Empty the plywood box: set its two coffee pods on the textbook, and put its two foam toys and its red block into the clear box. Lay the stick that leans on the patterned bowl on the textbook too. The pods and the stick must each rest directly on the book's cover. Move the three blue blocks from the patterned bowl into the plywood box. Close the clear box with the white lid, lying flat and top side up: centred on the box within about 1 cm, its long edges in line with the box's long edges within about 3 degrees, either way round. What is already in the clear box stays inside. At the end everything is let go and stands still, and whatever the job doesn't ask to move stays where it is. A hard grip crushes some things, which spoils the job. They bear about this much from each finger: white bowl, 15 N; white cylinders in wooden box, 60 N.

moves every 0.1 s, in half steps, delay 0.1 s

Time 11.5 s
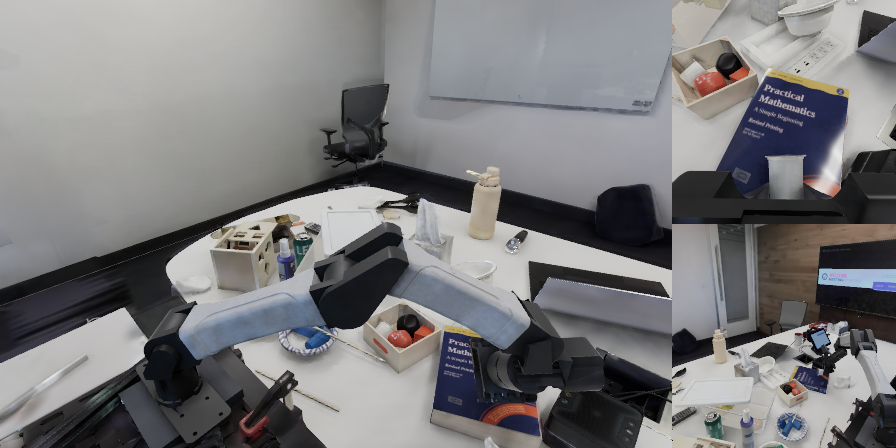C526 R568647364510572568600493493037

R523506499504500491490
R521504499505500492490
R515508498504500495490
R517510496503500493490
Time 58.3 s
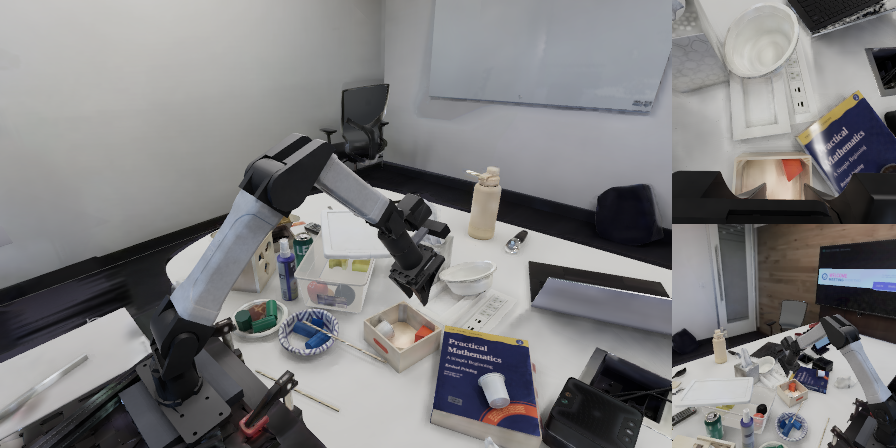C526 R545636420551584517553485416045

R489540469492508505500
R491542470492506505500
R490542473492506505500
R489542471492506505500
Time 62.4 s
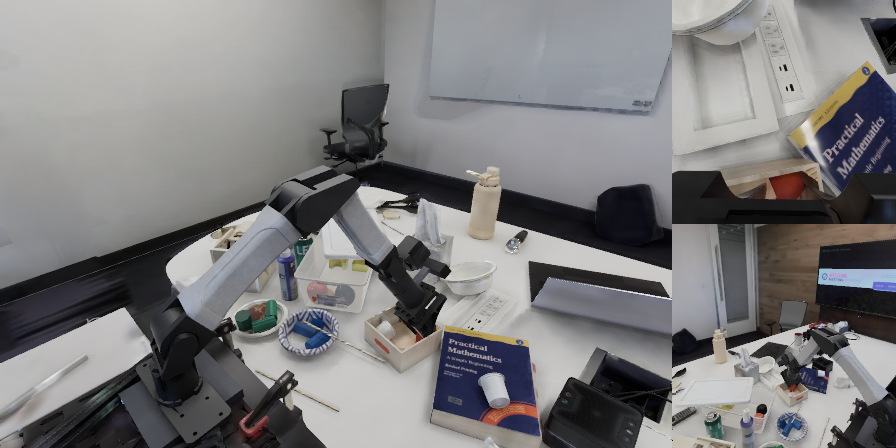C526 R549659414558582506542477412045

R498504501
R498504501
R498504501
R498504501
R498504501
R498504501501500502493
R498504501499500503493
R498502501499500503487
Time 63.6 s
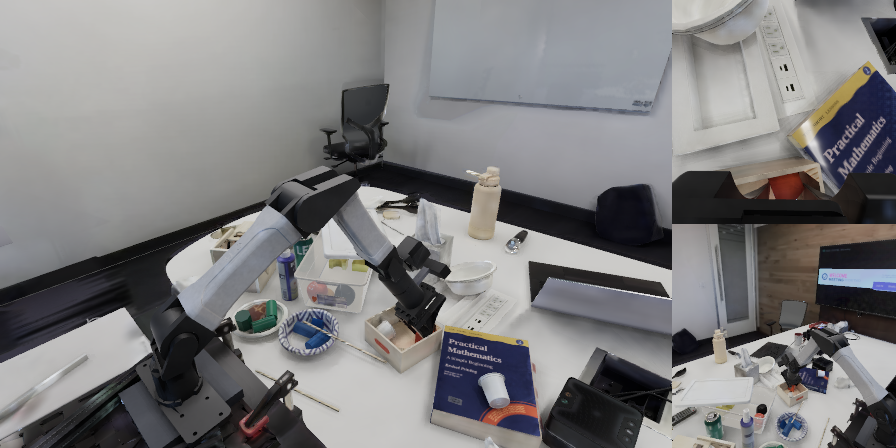C526 R549660414558581506542477412037

R498500501498500501493
R500500500500500500493
hold
hold
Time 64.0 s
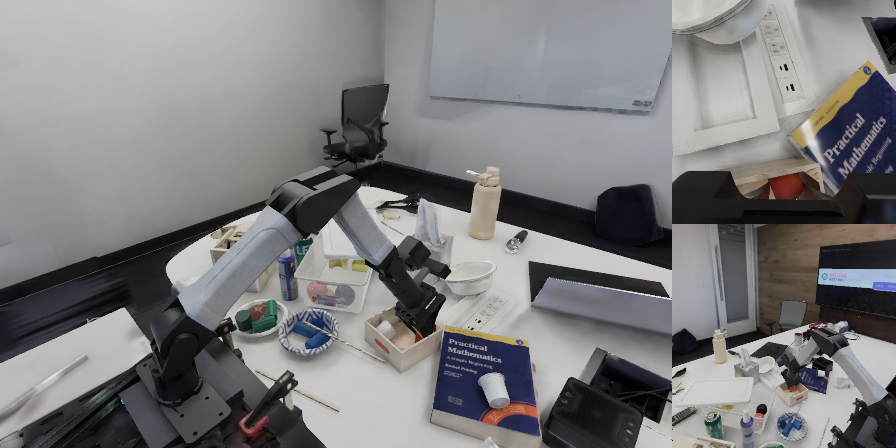C526 R549660414557582506542477412037

hold
R503464505503500498490
R508428512507498496490
R496406512507496503490
R490386514508494505490
R495348522514490500490
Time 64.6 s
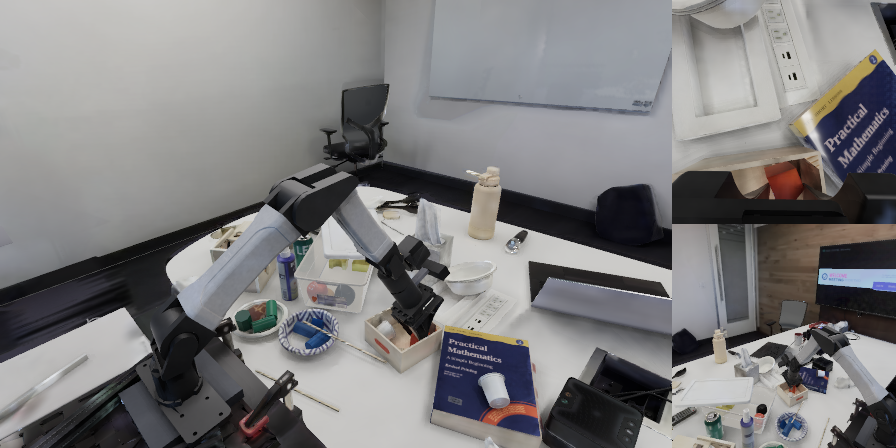C526 R544659412550586504545478414036

R516356528515492490490
R514340529517488489490
R500338533515478490490
R489324543516466488490
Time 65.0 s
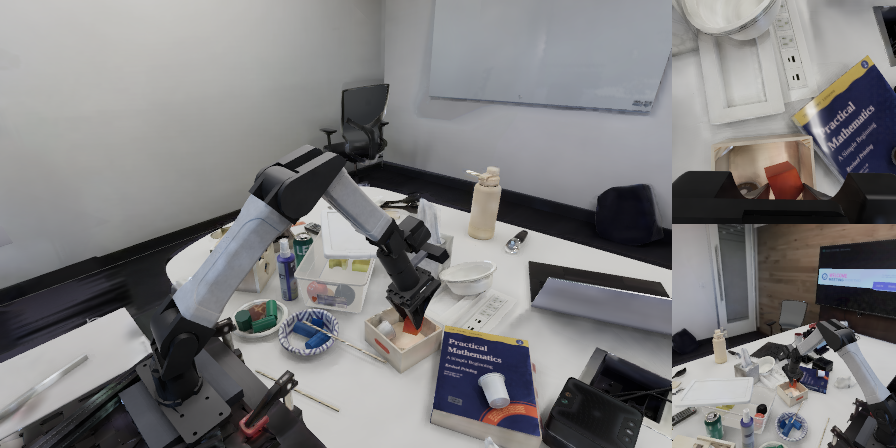C526 R540646413544589507549483415036

R505350542517470482490
R483358556516466480490
R454372562513460482490
R436386567510458486490
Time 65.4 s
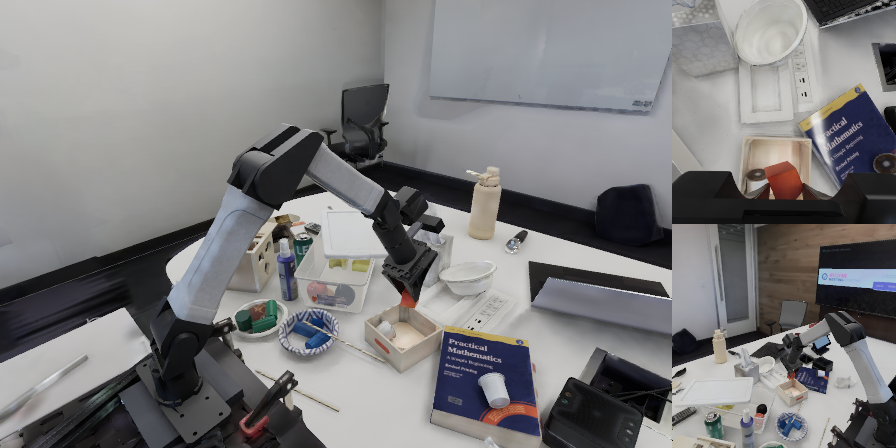C526 R538630418544588518560486421036

R438388570513460482490
R448396564514464481490
R448406557514468481490
R448414559514468481490
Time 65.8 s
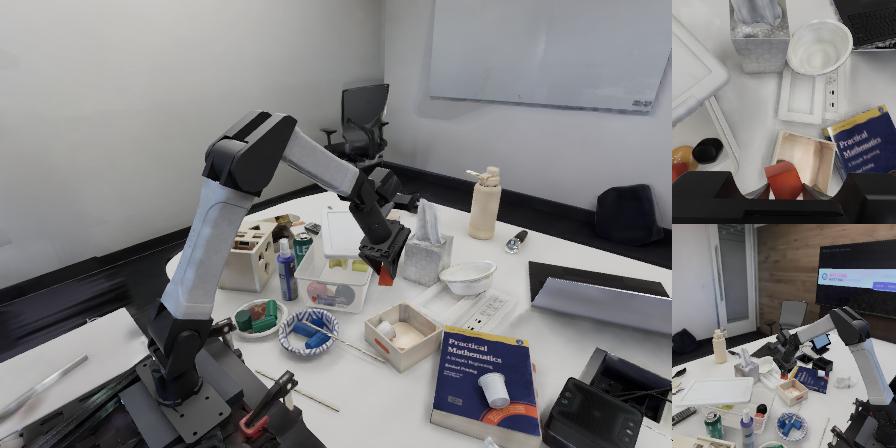C526 R526622428541587529574487434036

R447416562516470480490
R445420566515468479490
R442424565517470478490
R443426563517470478490
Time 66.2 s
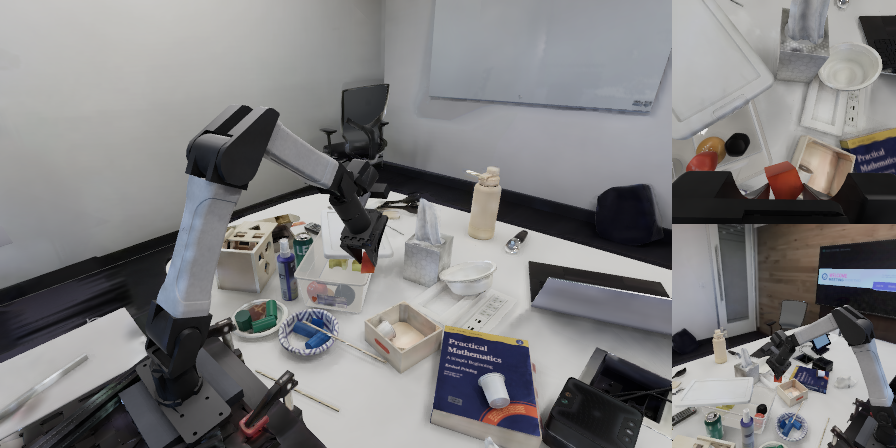C526 R517619436538585536582487444036

R442436561515472479490
R443444560515472479490
R443450560516472480490
R453462549513478482490
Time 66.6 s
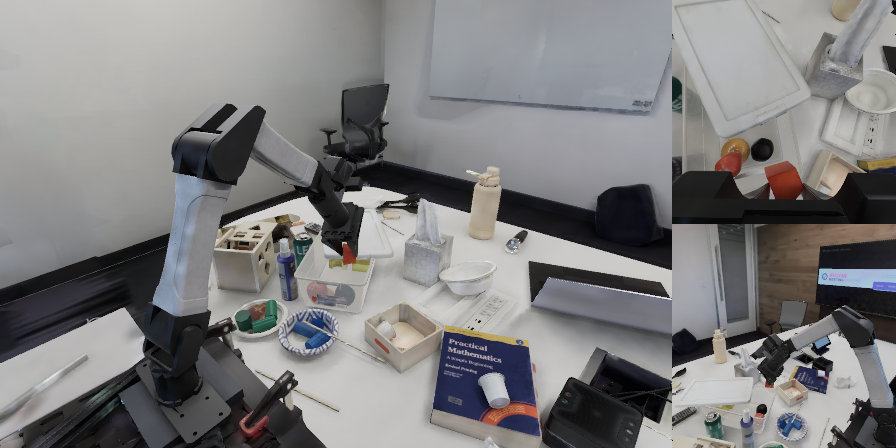C526 R505619447536581546590484458036

R465470539511484484490
R478476528507488486490
R482484521507490488490
R493484514505494490490
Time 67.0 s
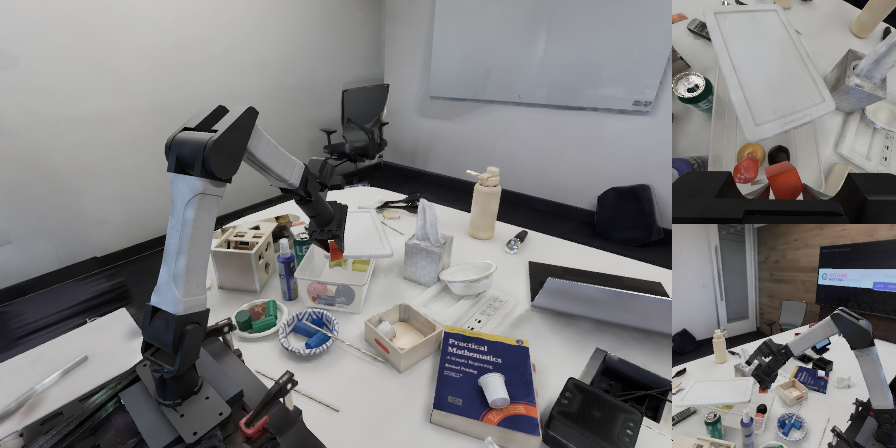C526 R498620453534579551592483466036

R499492506502496492490
R501500502500498493490
R504500502500498493490
R504498502500498493490
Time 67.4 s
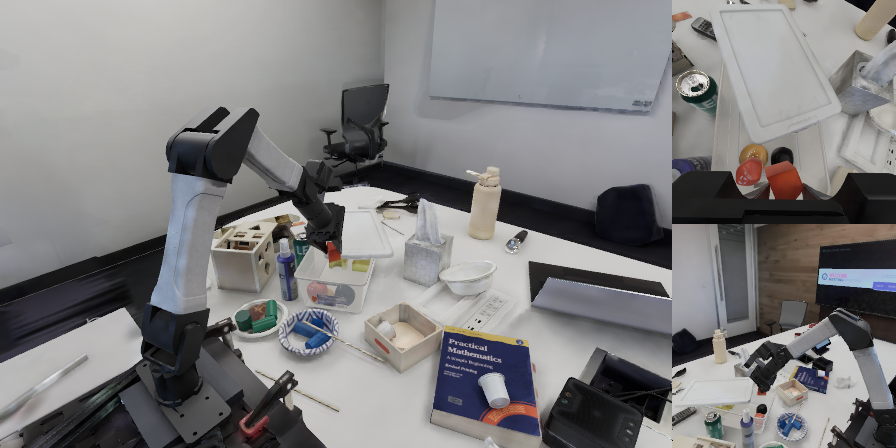C526 R496622454533579551593482468036

R504496502500498493490
R505494504502498492490
R506492506502498492490
R506486506504498491490
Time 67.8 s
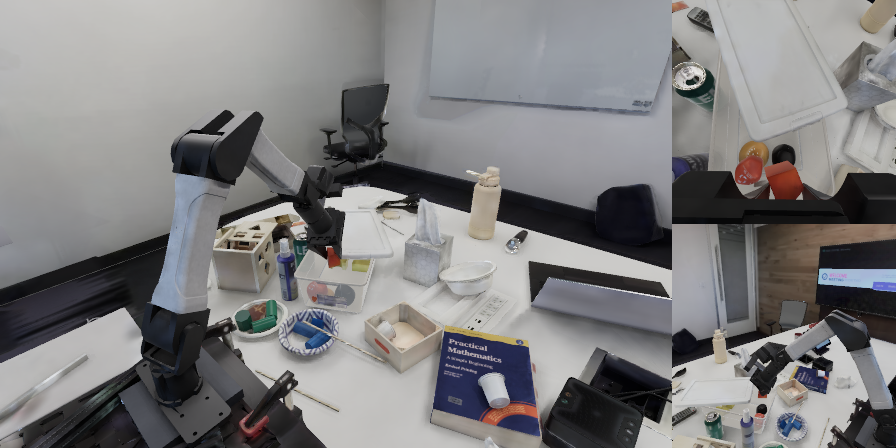C526 R496625454532581550593483468036

R506482506504498491490
R506478506504498491490
R506478506504498491490
R506476506504498491490
R506476506504498491490
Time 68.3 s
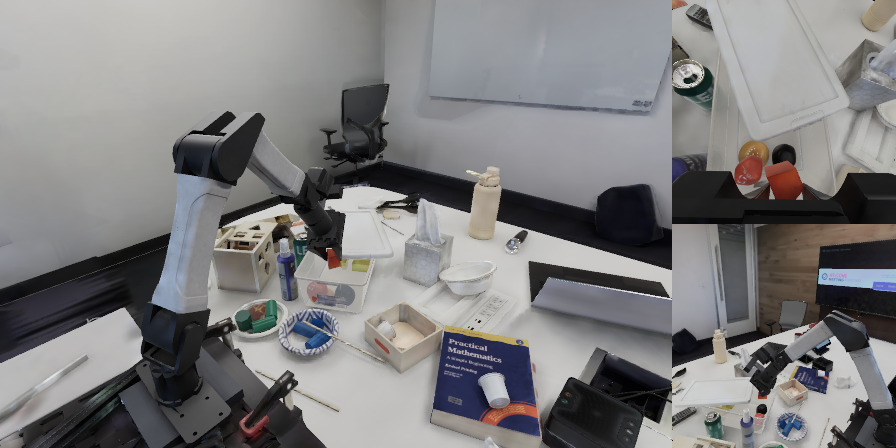C526 R496626454532581550593483468036

R506478506505498492490
R505478504505500492490
R504480502504500495490
R503480501
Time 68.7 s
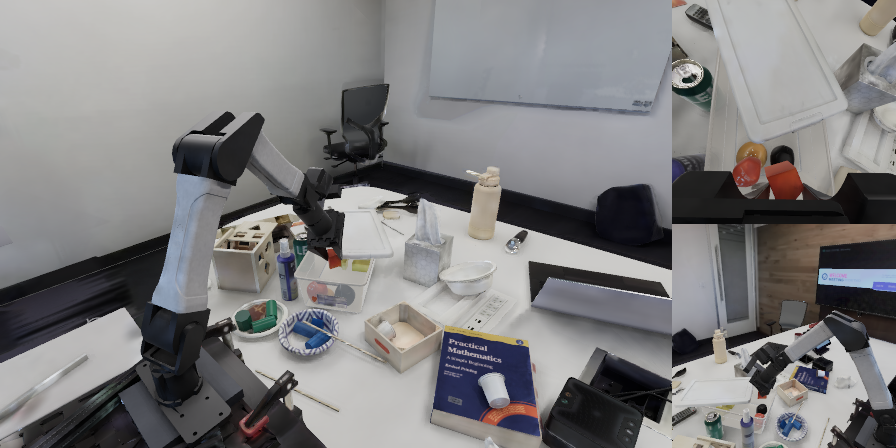C526 R496626454533580550593480469036

R503478505
R503480505
R503484505
R501492502
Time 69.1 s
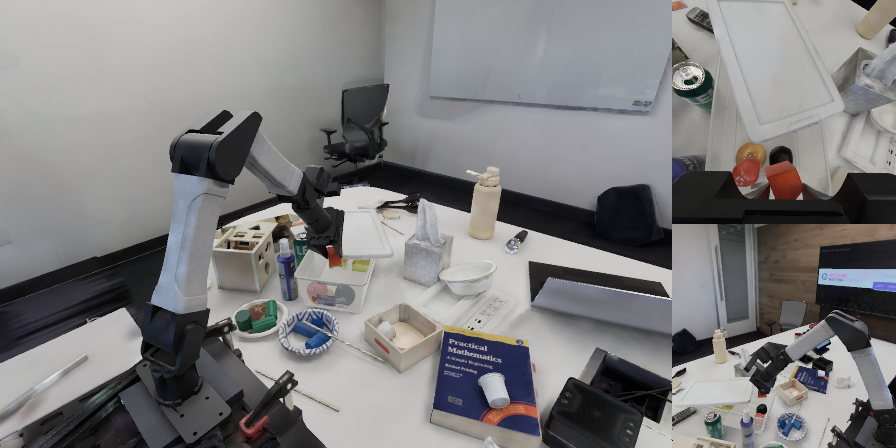C526 R497624454534579551593480469036

hold
hold
hold
R501526502498500501490
R500552504495500503490
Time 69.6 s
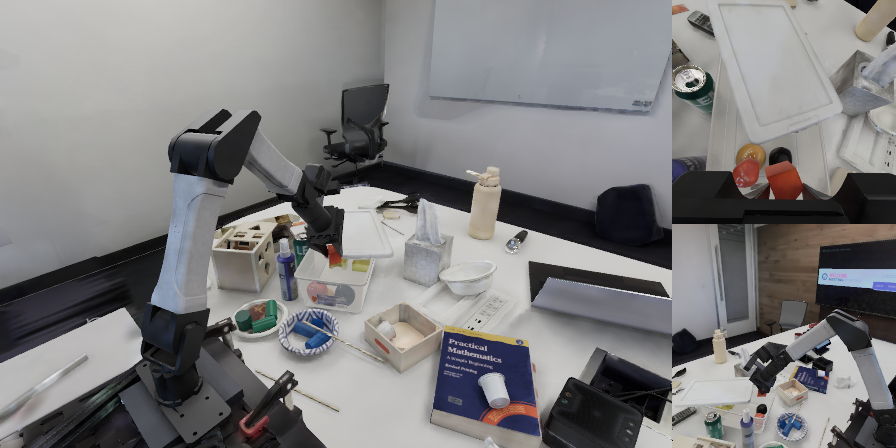C526 R497623455535578552593479469036

R499578510496498505490
R498606511495496508490
R491624513495494510490
R487626513496492512490
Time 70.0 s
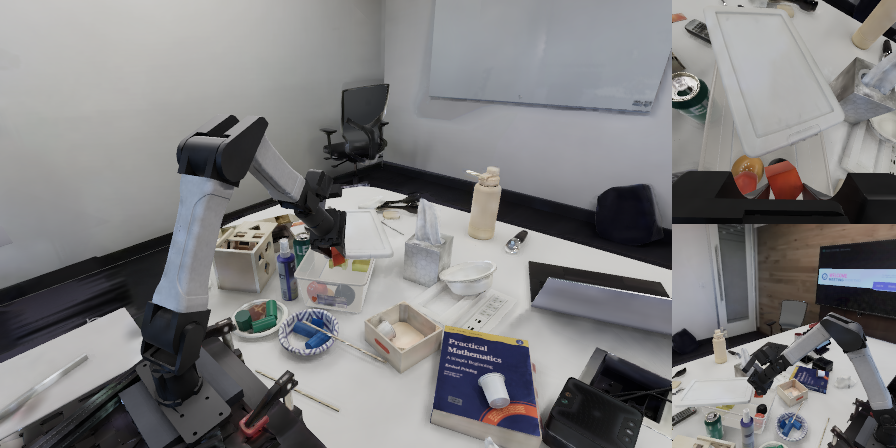C526 R499627458537575555592479468036

R484598505495494510490
R483590504498492511490
R487582509501492509490
R484588508501492509490
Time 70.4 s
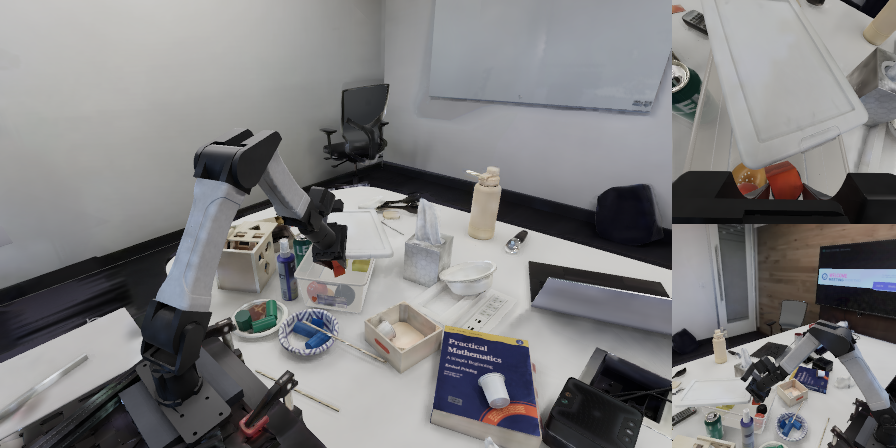C526 R499638462535573559593481469036

R482586495495494510490
R481580493495494510490
R483570496496494509490
R485568495496494509490
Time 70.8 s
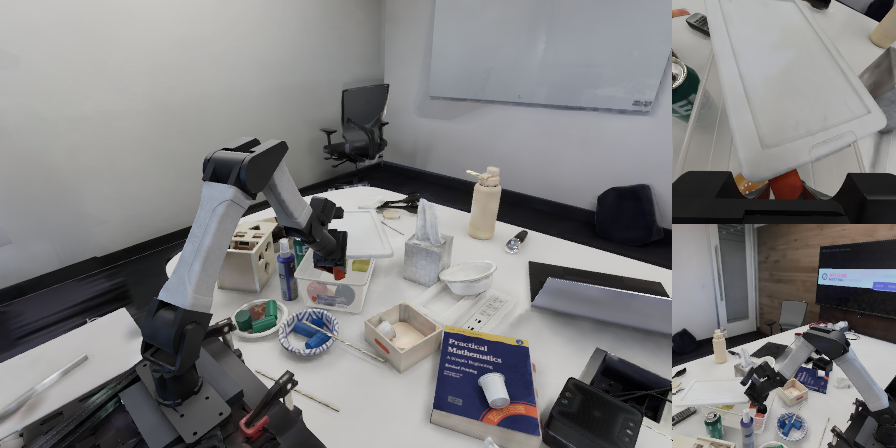C526 R499644465533571562594482470036

R483570492495496508490
R485566491495496508490
R487558494497496507490
R486554497497496507490
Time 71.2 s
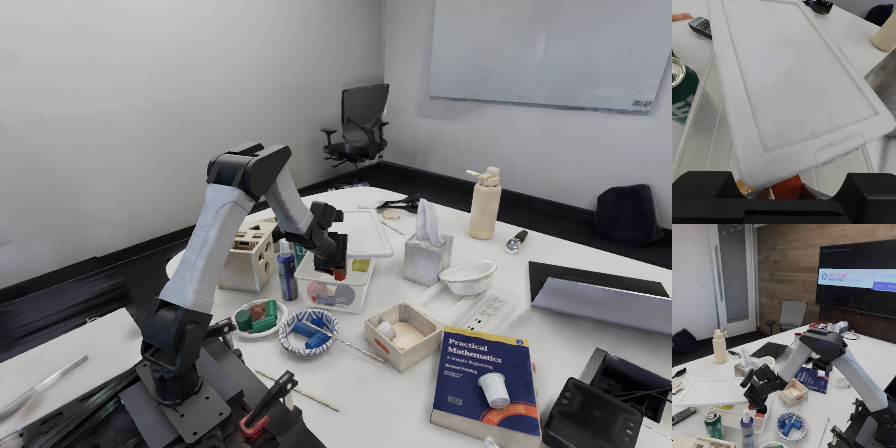C526 R499646466533569564594483471036

R487552499499494506490
R485552495497496507490
R484552489494496509490
R484554486491496508490
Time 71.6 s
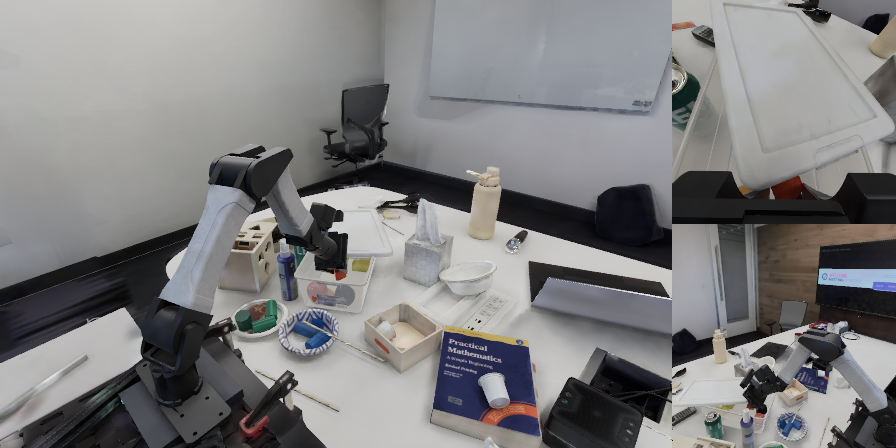C526 R500646469533566567594483471036

R484552486491496508490
R484552486491496508490
R484552486491496508490
R488544489493498507490
R494522494
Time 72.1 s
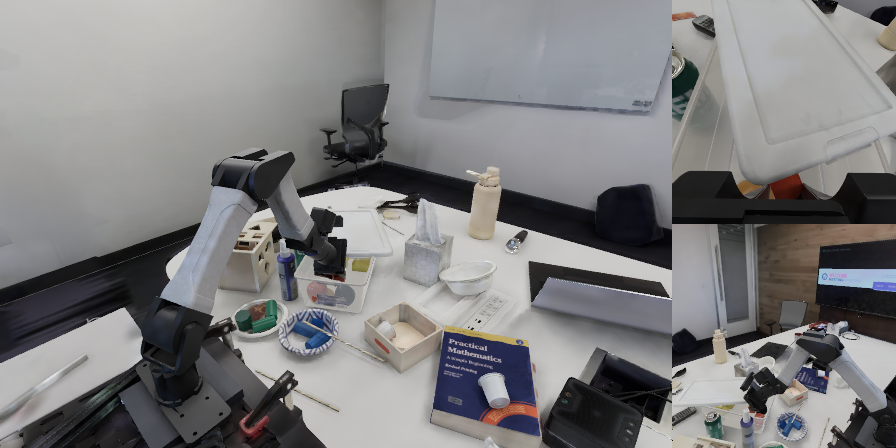C526 R498651467531569566595484472036

hold
R502496503
R502496503
R502496503
R502496503
R502496503
R502496503
R502496503
R503496505
R503496505
R502496503
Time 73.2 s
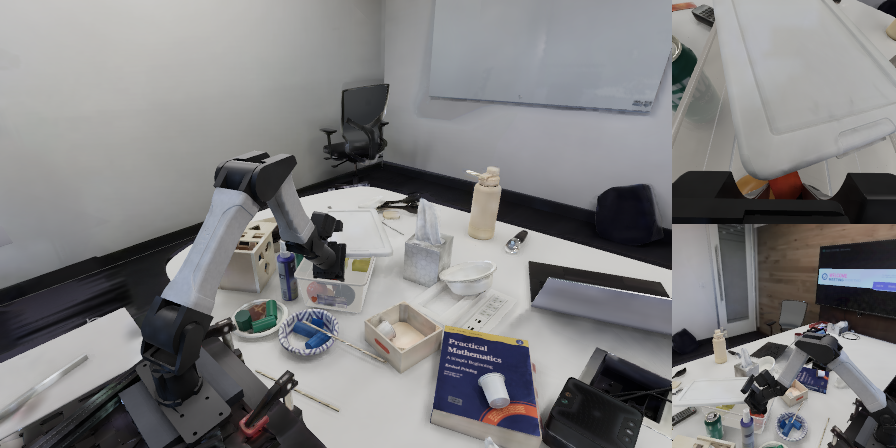C526 R497653466529570565595485473036

hold
hold
hold
R500498500500500500514
R500498500500500500508
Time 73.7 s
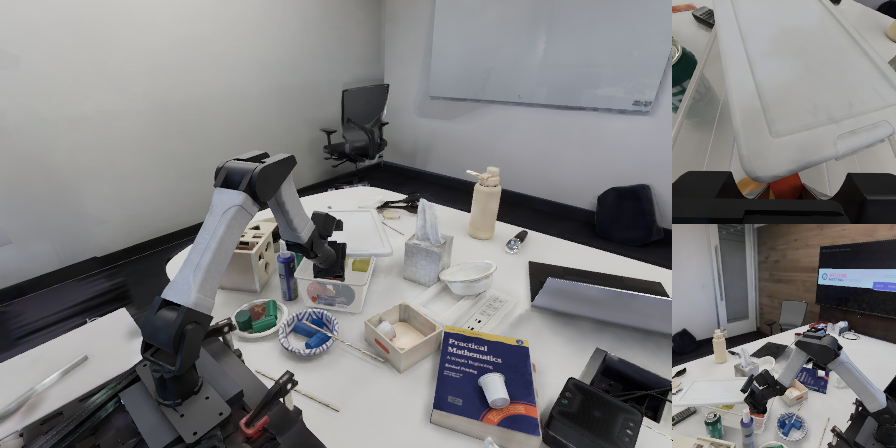C526 R497653467529570565595485473036

R500498500500500500505
R500498500500500500495
hold
hold
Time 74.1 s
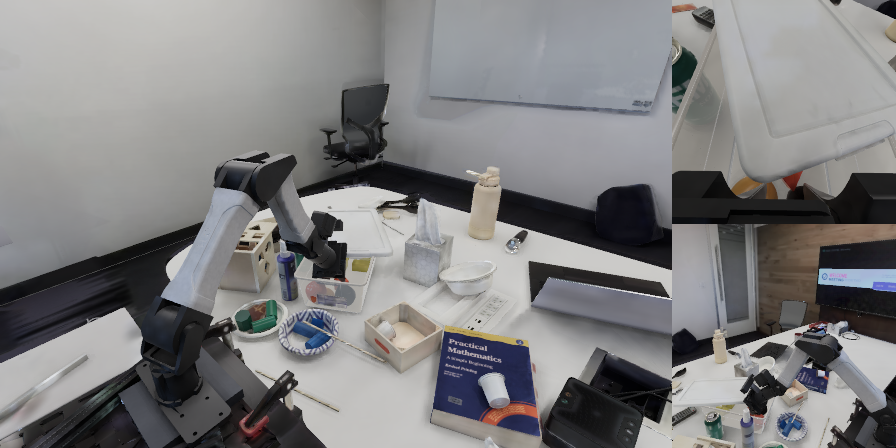C526 R497653467529570565595485473044

hold
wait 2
R503456508506498498500
R504414517511498498500
R495390510508496502500
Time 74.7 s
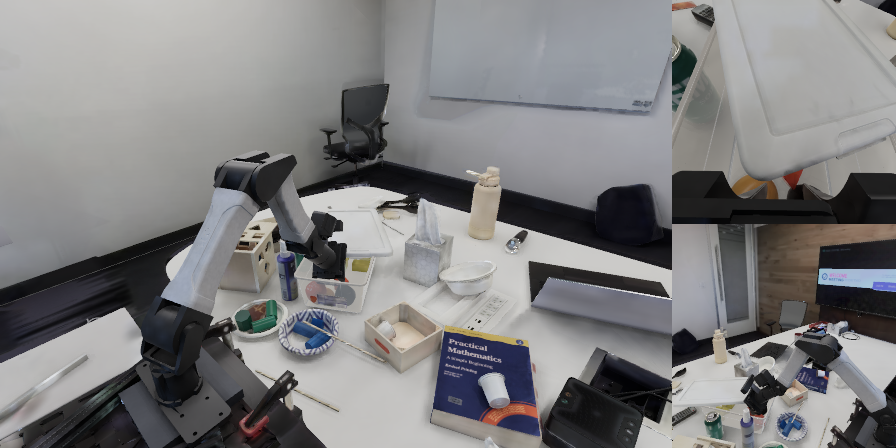C526 R497654466529570565595485473043

R487374509508492505500
R481370500505496511500
R476378489501502516500
R489396486501516521493
